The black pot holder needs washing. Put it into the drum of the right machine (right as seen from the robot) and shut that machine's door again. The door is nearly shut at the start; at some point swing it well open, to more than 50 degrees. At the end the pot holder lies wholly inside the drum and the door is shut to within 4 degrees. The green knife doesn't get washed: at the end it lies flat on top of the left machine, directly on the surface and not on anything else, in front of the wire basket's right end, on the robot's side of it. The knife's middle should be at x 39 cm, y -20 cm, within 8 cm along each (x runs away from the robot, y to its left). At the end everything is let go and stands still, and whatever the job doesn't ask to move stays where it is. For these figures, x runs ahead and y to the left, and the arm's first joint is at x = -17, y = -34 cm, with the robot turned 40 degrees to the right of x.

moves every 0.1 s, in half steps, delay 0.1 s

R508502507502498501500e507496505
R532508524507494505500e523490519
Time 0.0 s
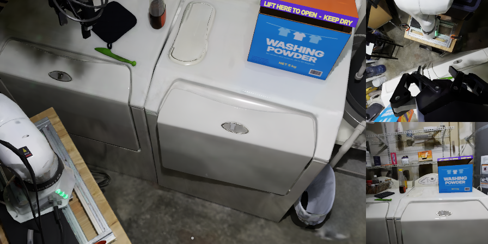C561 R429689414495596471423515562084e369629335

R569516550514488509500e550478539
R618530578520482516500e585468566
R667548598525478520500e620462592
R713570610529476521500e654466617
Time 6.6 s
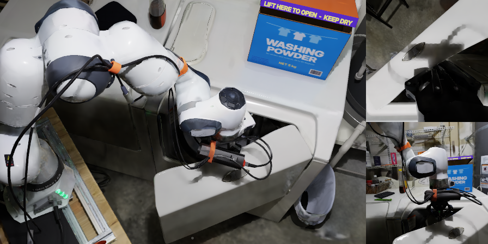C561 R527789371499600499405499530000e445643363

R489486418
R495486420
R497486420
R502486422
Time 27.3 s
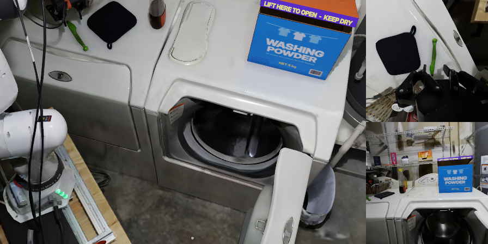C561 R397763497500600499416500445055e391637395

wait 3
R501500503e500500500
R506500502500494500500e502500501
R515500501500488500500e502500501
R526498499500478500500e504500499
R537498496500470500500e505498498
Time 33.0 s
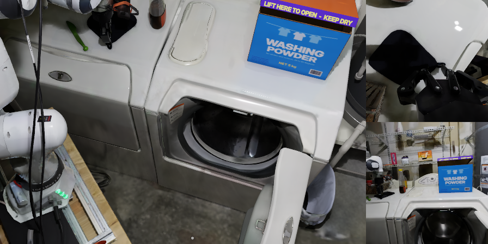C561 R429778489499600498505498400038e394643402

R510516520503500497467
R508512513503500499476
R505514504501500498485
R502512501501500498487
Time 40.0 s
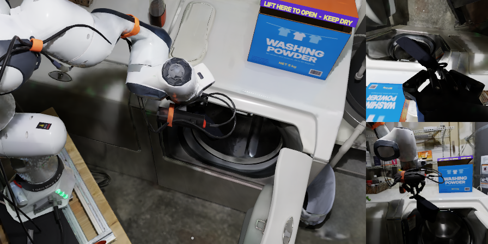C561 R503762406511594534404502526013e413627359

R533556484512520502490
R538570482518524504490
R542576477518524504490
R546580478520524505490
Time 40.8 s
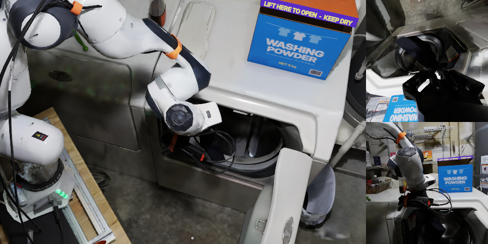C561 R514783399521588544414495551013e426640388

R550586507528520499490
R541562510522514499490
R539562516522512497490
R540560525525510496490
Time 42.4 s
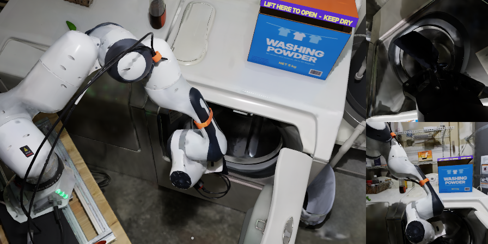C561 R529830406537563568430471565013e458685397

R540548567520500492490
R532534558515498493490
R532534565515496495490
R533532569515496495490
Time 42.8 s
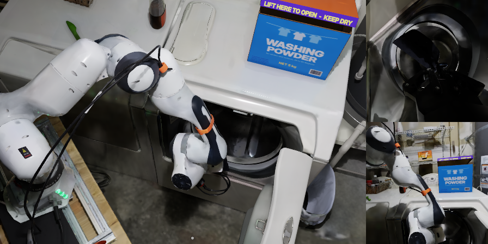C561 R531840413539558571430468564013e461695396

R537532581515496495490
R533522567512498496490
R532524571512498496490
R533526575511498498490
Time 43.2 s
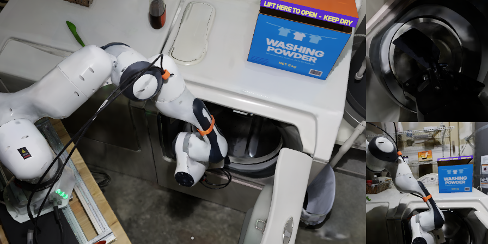C561 R534846423539554575429466562013e462704396

R535528587511498500490
R530522570506498500490
R528530570504498501490
R526538571503498503490
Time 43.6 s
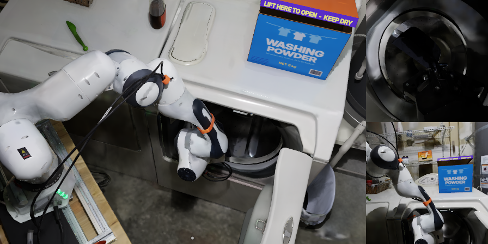C561 R536852434539550578428463559013e461713396

R524540570
R516554569500498506490
R511562564497498509490e489572490
R510550550497498508490e493558489
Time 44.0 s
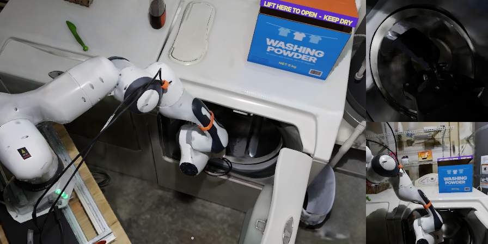C561 R536859441538550578429461559013e460720396

R506546543495496507490
R506540532495496507490
R505538527493494508490
R506524525495494507490
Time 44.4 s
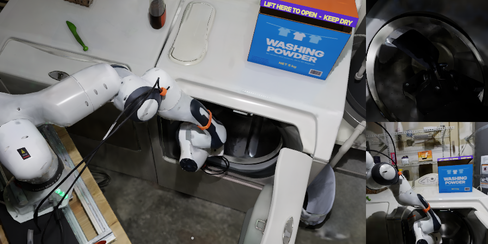C561 R535868445536554576431460561013e459728395

R506520525496494505490e498528487
R505516523496494505490e501524485
R505512523496496505490
R508510520497496503490
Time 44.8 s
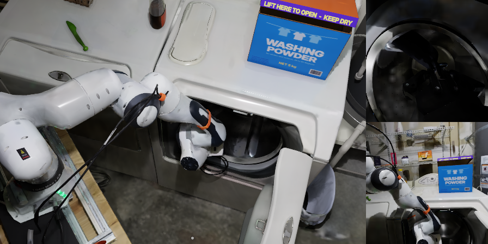C561 R534873447534556575432459561013e458734393

R506508519497496503490
R503510520497494503490
R501510520497494503490
R501506520497494503490
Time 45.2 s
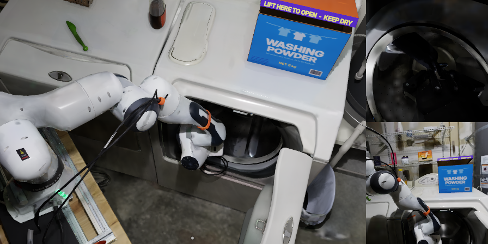C561 R534875447534557575433459562013e457736392

R504500518497494503490
R504496518497494501490e502502494
R505492517497494501527e504498495
R507488515497494501527
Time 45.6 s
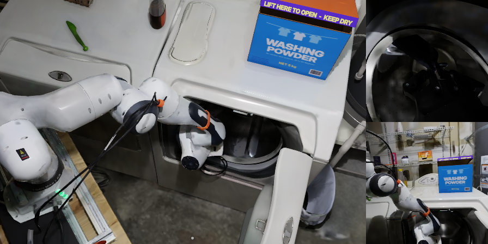C561 R534877448533558574433459562013e457738392

R508488513498494499528
R505490510498496499518
R501494509497498501510
R496496505
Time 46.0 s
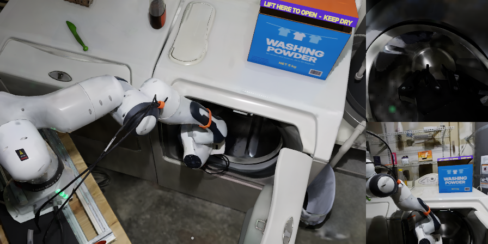C561 R535876449532558575432459561040e457738391

R495498502
R496498501
hold
hold
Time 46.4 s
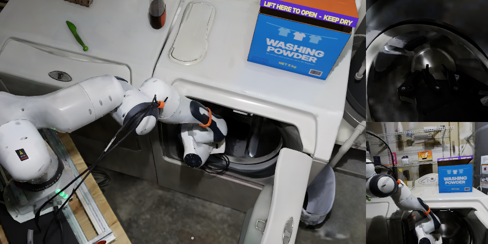C561 R535876450531559574432459561040e457738391

hold
hold
R496498501
R496498501
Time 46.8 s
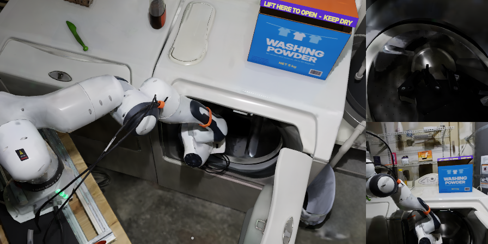C561 R535876450531559574432459561040e457738391

R496500499
hold
hold
hold
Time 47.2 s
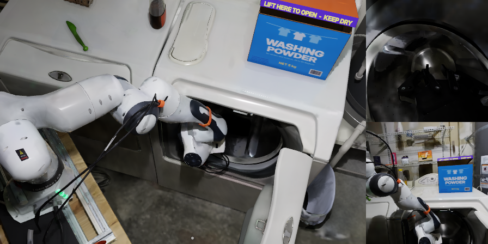C561 R535876450531559574432459561040e457738391

hold
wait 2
R500468464500500494500
R500436428500502489500
R502404399499504485500
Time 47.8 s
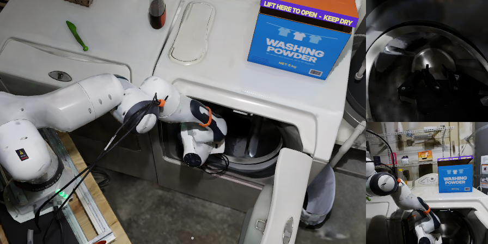C561 R534876448531560574432460561040e458735392

R505380379502506482500
R503366374498506482490
R497392408501504485490
R492390414498502487492e524370479
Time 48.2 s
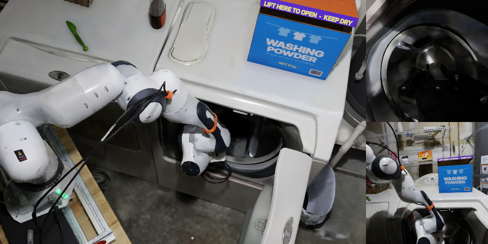C561 R536862430536561571431467564030e464716391

R487386417494500487489
R488378404490500488489
R492368393487498489482
R495360388486498491491
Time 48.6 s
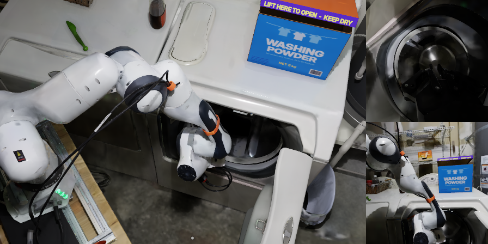C561 R534850418538564567431472566019e466701389

R498360387486498493486
R499362389486498493494
R504368389484498496491
R507372390482498498500
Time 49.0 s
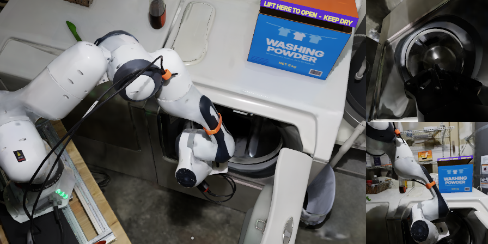C561 R534833401538569561430479568004e464682386

R514376390480498501500
R518376390480500503500
R522378391481500506500
R524378392480502508500
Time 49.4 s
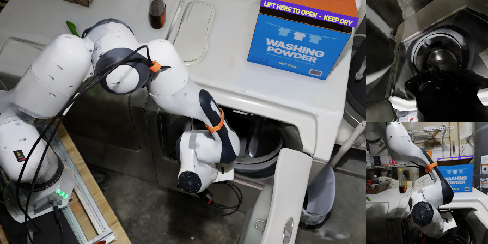C561 R534816382536577553429485569000e460667381

R526380392480502508500
R526380392478502507500
R528380393478500507500
R528380393478500507500
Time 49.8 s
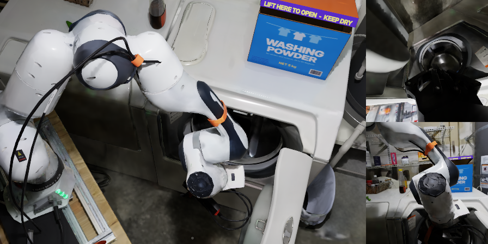C561 R536800364531584544430489571000e454656376

R534382393478502507500
R538384393479502505500
R553404406479502505500
R564422421482502504500
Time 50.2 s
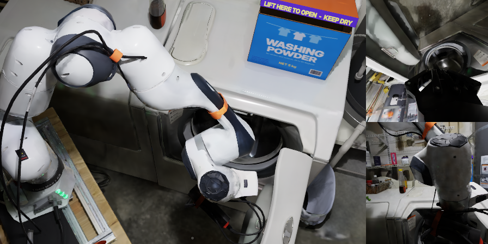C561 R538785347526591533431493572000e448648372

R577436432482502504500
R569456457487500502500
R582468461488500504500
R593480461487500506500
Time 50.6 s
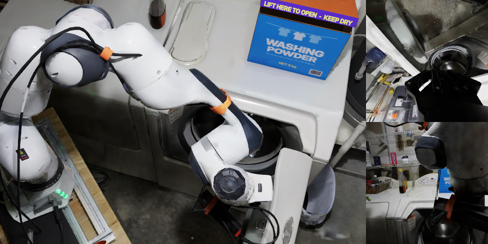C561 R544776337525594525433497574000e447646370

R605484455485502507500
R594490462487500506500
R599500461487500506500
R604504459487500506500
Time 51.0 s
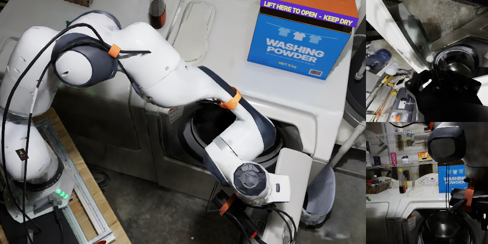C561 R554772332523595519435501576000e451651372

R615504456487500508500
R600506464489500507500
R601514466490500505500
R603522467490500503500
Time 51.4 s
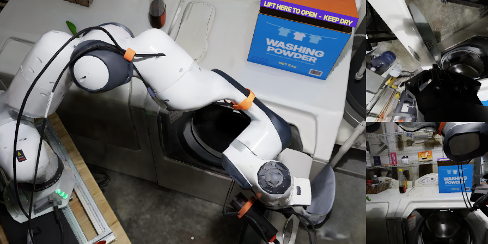C561 R565772326522597513437504577000e458659372

R612528466490500503500
R595526472492498504500
R596536475492498504500
R599544478493498502500
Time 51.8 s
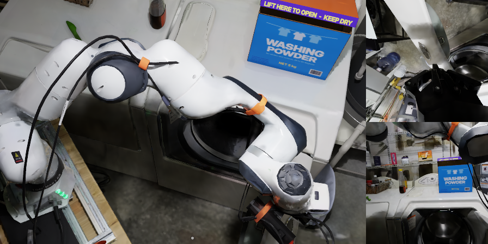C561 R576774321522597507439508579000e464668370

R607550479494498500500
R590548486
R587562489497496501500
R584574492498496499500
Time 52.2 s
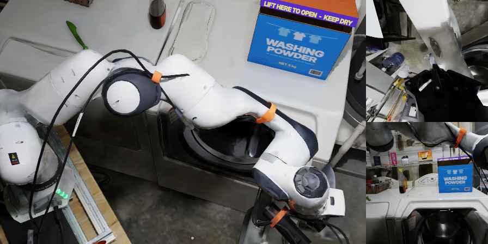C561 R586778316524597503441512580000e470679366

R588584491
R571572498
R556586505502494501500
R540598512502494501500
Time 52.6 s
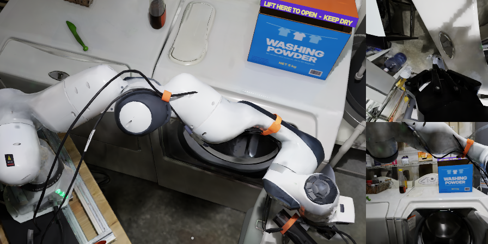C561 R595785312525597500442515580000e474690361

R531610520502494501500
R529594521504494499500
R517584525504494499500e506560472
R504572529505492498500
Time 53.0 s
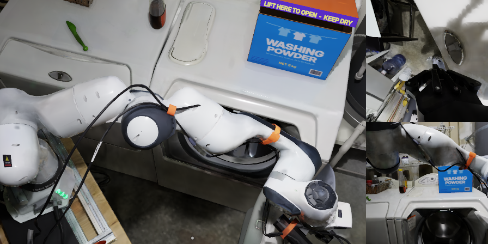C561 R596797312523597499442515580000e476699357

R484550533504490499500
R467534533502488501500
R447522536501484504500
R430512547502482505500
